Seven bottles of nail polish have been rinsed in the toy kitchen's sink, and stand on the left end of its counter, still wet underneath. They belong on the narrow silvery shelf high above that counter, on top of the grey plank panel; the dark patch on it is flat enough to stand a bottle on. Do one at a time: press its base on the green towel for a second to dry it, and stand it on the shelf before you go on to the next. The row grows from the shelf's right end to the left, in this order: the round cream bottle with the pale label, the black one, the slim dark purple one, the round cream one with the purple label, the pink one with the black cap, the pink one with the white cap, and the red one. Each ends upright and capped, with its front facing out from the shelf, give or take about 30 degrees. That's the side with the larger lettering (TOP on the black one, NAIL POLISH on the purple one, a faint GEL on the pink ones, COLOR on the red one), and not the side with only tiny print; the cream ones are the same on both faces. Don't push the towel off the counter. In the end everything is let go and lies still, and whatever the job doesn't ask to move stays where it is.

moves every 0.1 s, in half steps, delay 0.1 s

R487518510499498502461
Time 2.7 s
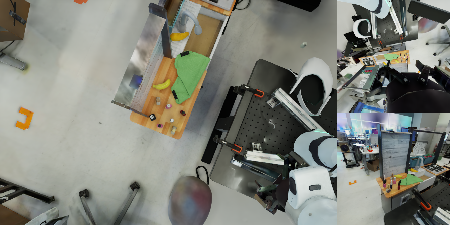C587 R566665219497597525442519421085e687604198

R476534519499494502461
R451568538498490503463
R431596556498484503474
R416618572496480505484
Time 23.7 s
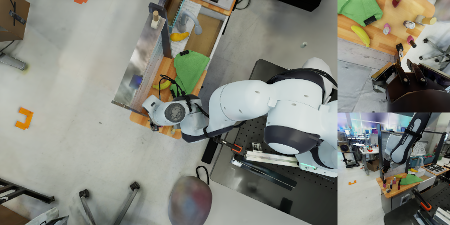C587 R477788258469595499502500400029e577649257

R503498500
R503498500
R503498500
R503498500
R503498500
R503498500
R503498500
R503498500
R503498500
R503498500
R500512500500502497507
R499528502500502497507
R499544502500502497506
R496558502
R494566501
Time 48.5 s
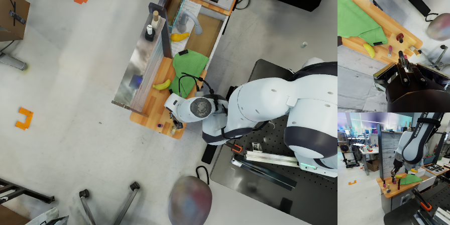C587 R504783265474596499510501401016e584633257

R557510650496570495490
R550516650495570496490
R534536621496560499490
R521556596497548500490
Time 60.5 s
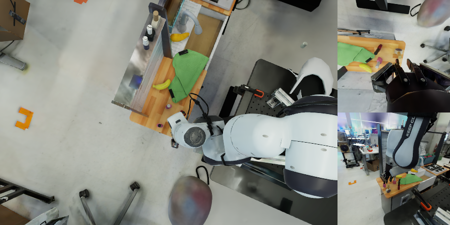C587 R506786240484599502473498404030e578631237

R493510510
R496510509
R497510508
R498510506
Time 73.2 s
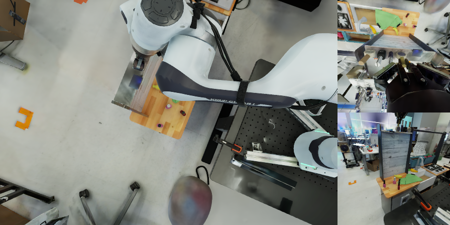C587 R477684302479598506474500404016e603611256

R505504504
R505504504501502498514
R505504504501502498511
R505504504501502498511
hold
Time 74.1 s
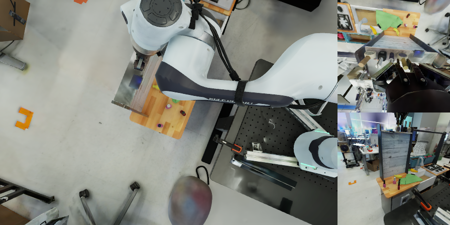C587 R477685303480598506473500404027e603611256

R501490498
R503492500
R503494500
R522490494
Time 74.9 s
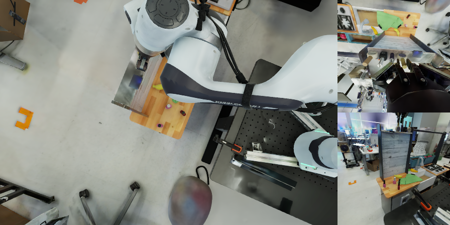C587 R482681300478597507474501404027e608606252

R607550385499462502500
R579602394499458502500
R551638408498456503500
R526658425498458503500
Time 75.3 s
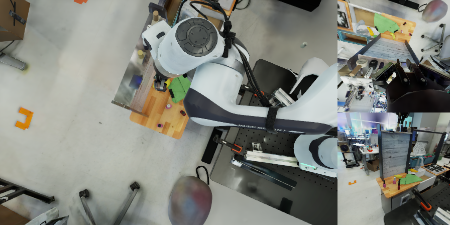C587 R492691285477597503491501400027e615599246

R509664434496458505500
R497662438495458506500
R484662438495456506500
R478662439498456506500
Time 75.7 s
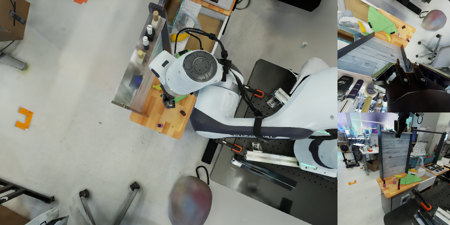C587 R494715275476597497509500400027e612602249

R473662440498456506500
R471662438498456506500
R469662442497456508500
R469664444498458506500
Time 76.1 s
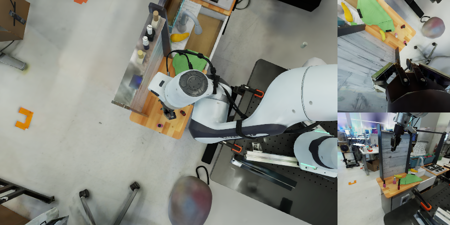C587 R492738265475597492529499404027e603611256

R468666446498458506500
R466666449498458506500
R463666450498458506500
R464656455498462506500
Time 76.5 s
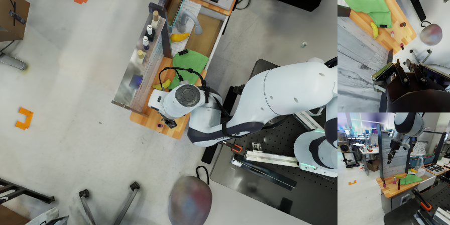C587 R491761255477596486547499412027e593624261

R464646458498464506500
R468624466500470507500
R472606474500474507500
R478580483500478507500
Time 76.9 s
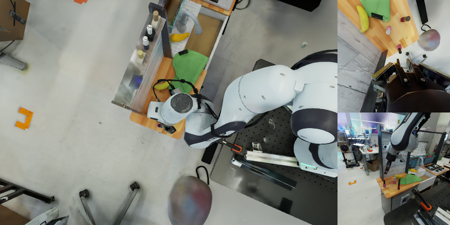C587 R490780248478596481559498419027e585638264

R483560490501482506500
R486538499501488506500
R486524502502492504500
R486514505502494504500
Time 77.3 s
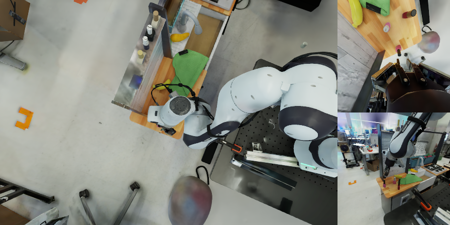C587 R489786246478595480563498423027e583644265

R488510506502494504500
R489510504500494503500
R491512506500494503500
R492512504
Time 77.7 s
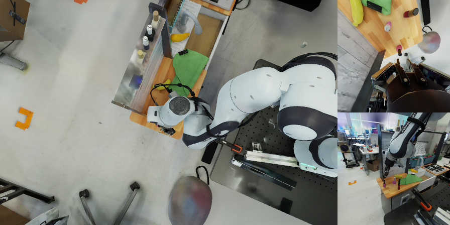C587 R488786247477595480564499424027e583645265

R496510502
R497506500
hold
hold
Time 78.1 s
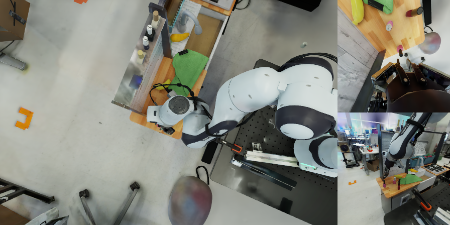C587 R488788247477595480566500424027e582646265

hold
hold
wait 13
R499514502500502500519
R496530502500502500519
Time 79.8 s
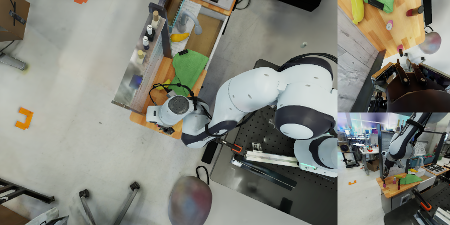C587 R487788247477595479566500424029e582647265

R496548502500502500517
R494564501500502500507
R492574504
R489578504
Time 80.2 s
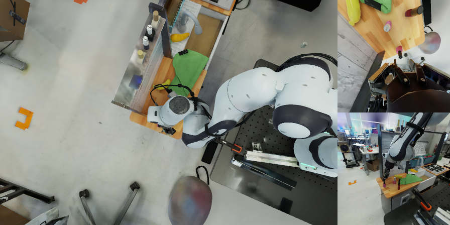C587 R489793246477595478565498424046e581650266

R489570504
R489560504
R488542506
R487530508506496502500
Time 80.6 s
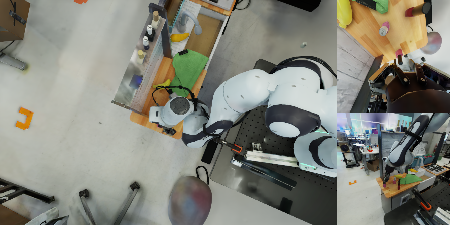C587 R489800246477595478564497423046e580655266

R487520508506496502500
R488516509506496502500
R490516507
R491518508
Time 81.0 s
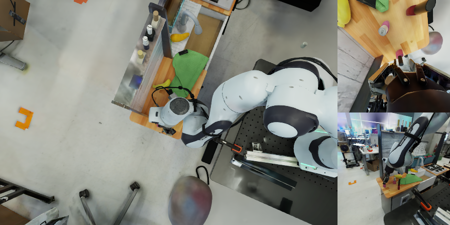C587 R489800246477595478565498424046e579657265

R492516507
R493512502
R496508502
hold
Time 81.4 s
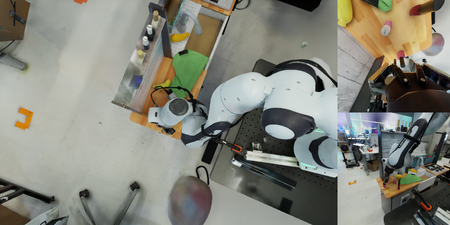C587 R488802246477595480566500424046e579658264

hold
hold
hold
hold
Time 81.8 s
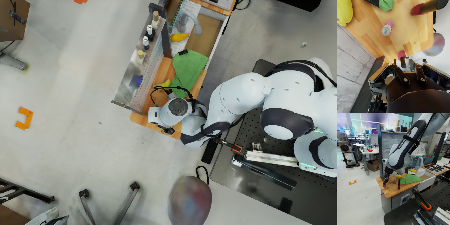C587 R487803247477595480565500424046e579659264

R503498500
R503498500
R503498500
R503498500
R503498500
R503498500
R503498500
R503498500
R503498500
R503498500
R501498498
R502498497
R502498497
R502498497498500499460
R501496498498500499460
R501496498498500499460
R501496498498500499467
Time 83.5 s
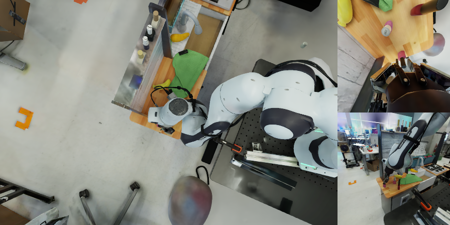C587 R487803247477595480565500424024e579659265

R501498498498500499477
R501498498500500500484
R501498498500500500484
R501498498500500500484
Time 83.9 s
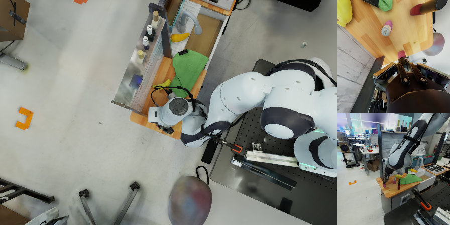C587 R488802246477595479565500424016e579658265

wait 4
R507478500
R513456500
R513412500
R510378500
R511362506
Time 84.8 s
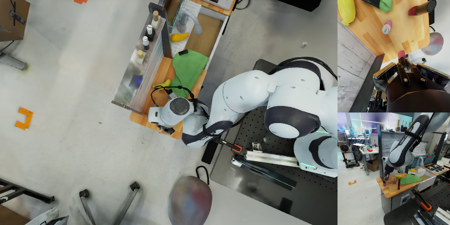C587 R487794246475595479566501425016e581651266

R514362511
R523394532499522494490
R529426552499540494490
R538470576499560494490
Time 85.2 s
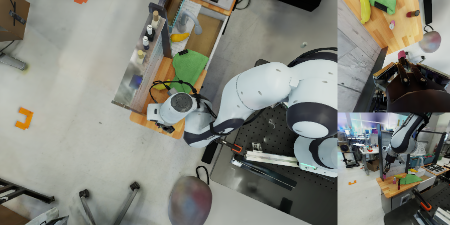C587 R488776250474595481562501422016e587638266

R543500592498572496490
R543516605500580497490
R543522610500584500490
R538522609502584501490
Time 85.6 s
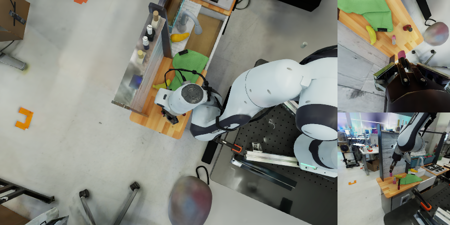C587 R496777266472595489531499405016e589633265

R535518609502584501490
R534516608502584501490
R533516610503584502490
R526522605503584502490
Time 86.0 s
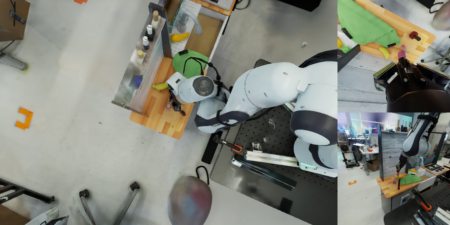C587 R504781283471596502491499400016e587633262

R523530600502584504490
R508556573502560504490
R497586550502538504490
R486600529504520505490
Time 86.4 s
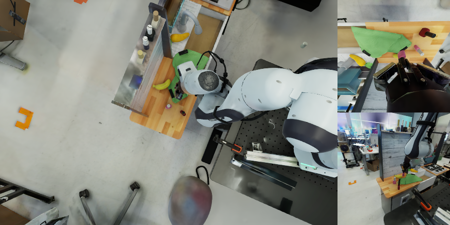C587 R510786295475596511460500408016e584636260

R480604520504512505490
R478588513504508505490
R477570510504506505490
R478552509504506505490
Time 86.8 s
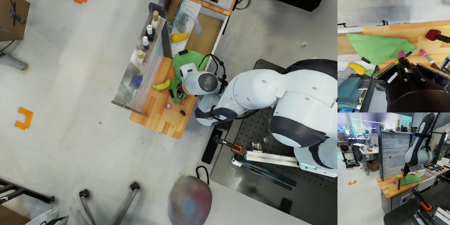C587 R512798296475596511458500409016e581644261

R482542507504506505490
R481530506504506505490
R480524507504506505490
R478518509504506505490
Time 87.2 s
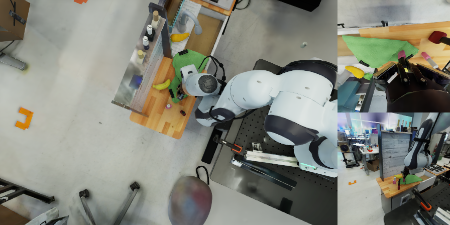C587 R512801295475596511458500409016e580648262

R478516509504506505490
R478516509504506505490
R478516509504506505490
R482516507502504504490
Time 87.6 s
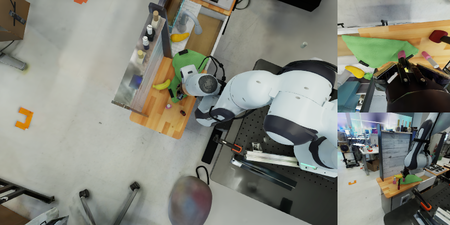C587 R511801296474596512456500410016e579649262

R488514503
R494514501
R499514502
R500514500
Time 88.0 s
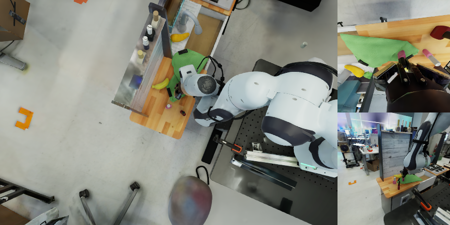C587 R510801296473595513456500410016e579650261

R500514500
R500514500
R500514500
R500514500
R500514500
R502514501
R502514501
R507490498
R512466494
R504418488500508500490
R497372480501516498490
R489330472500526497490
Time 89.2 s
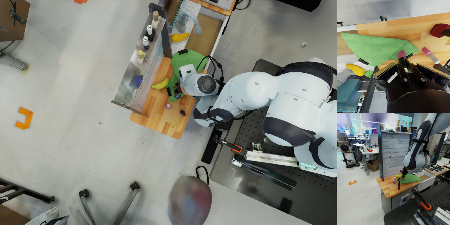C587 R508797297471595515453500412016e579645258

R486306459498532496490
R488296453495536494490
R493298452495538494490
R498304456494540495490
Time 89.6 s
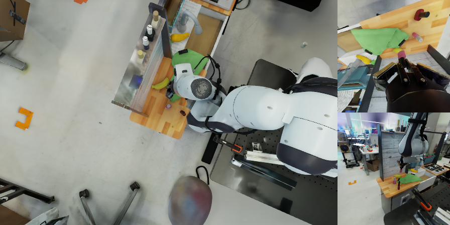C587 R499770294473594521439500421016e581629243

R498312459495542496490
R500320460494542498490
R497324460494542501490
R495328464494540501490
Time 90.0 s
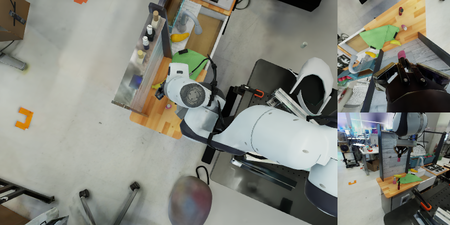C587 R493742289476594526424498435016e589615228

R494328468496540499490
R494326475497536498490
R493324482497534498490
R500324490497524498490
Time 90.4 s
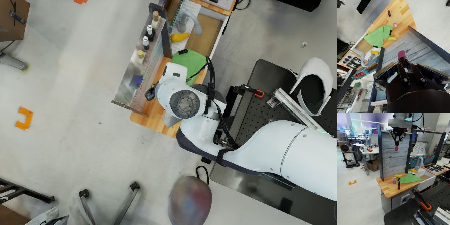C587 R487716284478593529413495450016e598606221

R508324496496514495490
R514332501498506493490
R518340506498504493490
R502372514499502494490
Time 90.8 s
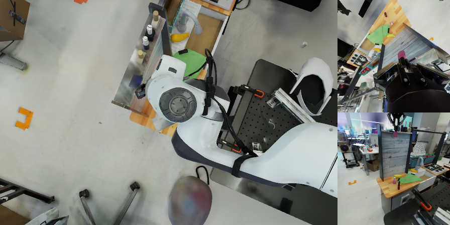C587 R485690283479593529411494455016e605601222

R483402522499502494490
R462448534500500493490
R444484541502500491490
R438516543500498490490
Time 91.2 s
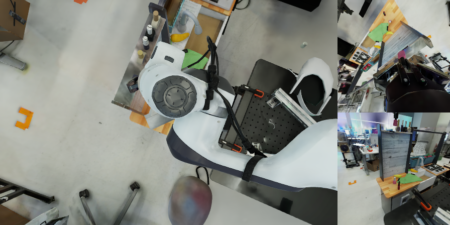C587 R480676286479593530410493457016e604602223

R435534544500496490490
R454540535500496490490
R472536527499494492490
R490522517498494493490
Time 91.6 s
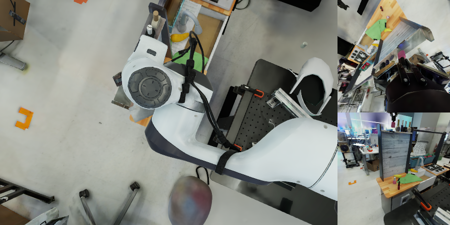C587 R472681291480593531409495458016e596608224

R500508510496494495490
R505498506496494495490
R508496503496494495490
R508498503496494495490
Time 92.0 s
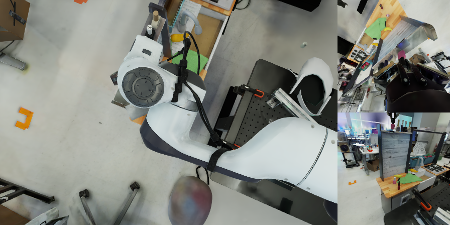C587 R471682291480593532409495458016e593610224

R510500503495494494490
R509502504496496495490
R508500503
hold
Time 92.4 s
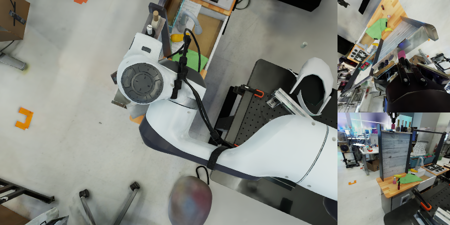C587 R472682292482594530410497456016e593610225

R501500496
R501500496
hold
hold
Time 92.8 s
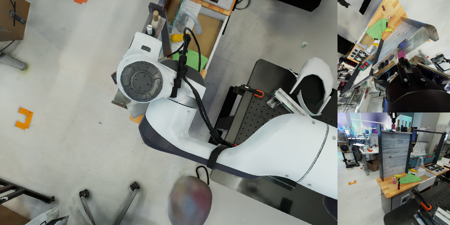C587 R472683292482594530411497455016e593610225

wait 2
R501506498
R500512500
R500518500
R500522500
R500526500
R499526502
R498520503
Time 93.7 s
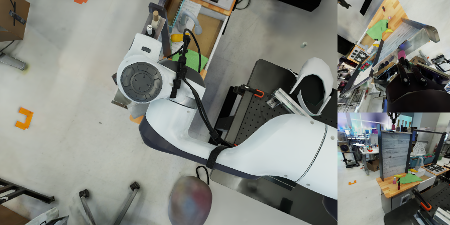C587 R472685291483594529410498456016e593610225

R495516504
R495512504
R493510502
R493510502
R493510502
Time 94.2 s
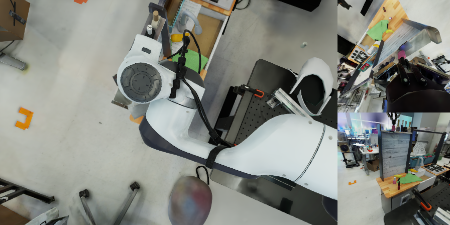C587 R472685291484594529410498455016e593610225

R495508504
R498508503
R499508502
R500508500
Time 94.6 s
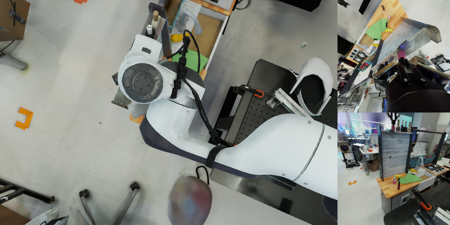C587 R471686292482594530411497455016e593610225

R501508498
R501508498
R501508498498502499517
R501508498498502499517
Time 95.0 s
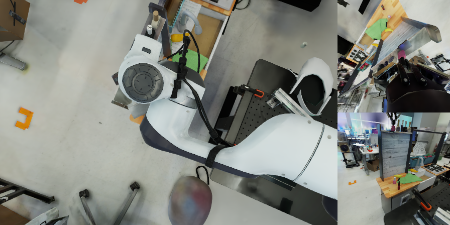C587 R471686292482594530411497455016e593611225

R501508498498502499517
R500502500500502500508
R499494502
R499488502
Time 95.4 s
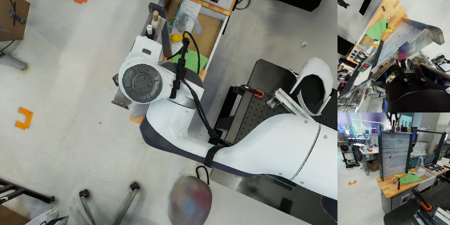C587 R472688292483594529410497456032e592611225

R500488500
R500488500
R500488500
R502490501
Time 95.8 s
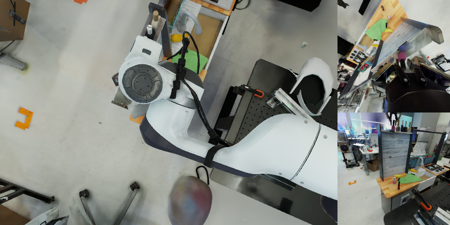C587 R471687292482594530410497456032e593611225

R503494500
R504476501
R504458501
R515428496
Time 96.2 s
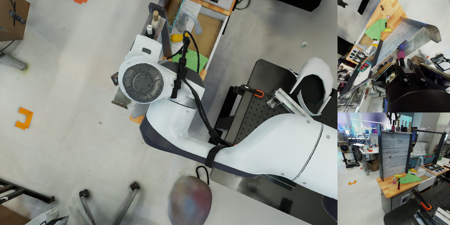C587 R471685292481594529410495456032e594610226

R529408492
R574428471499500494500
R614456451498500493500
R632522437496502492500
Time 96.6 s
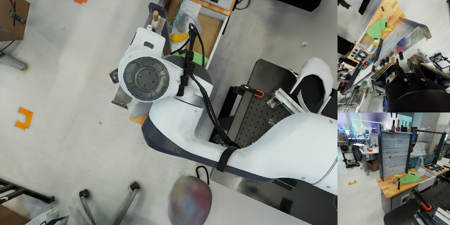C587 R475672290481593530410495456032e600605226

R638576429494500491500
R607630441495500494500
R574662455
R548678469497500498500
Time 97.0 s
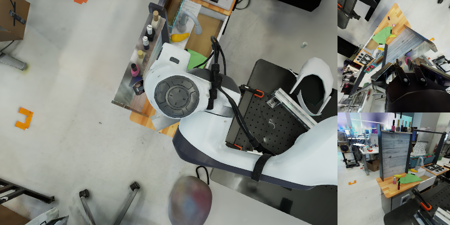C587 R490684282484595527409497458032e610599225

R532680477
R519678482500500497500
R511676486498502496500
R504676491
